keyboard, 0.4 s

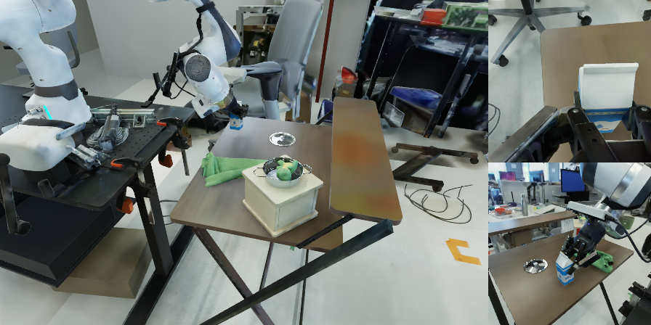R -31 485 989, 26 71 66, 94 -2 -35, 37. Camera 574, 0 58 82, 100 0 0

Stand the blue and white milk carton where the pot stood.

> d1 f16 w3 i1 x37
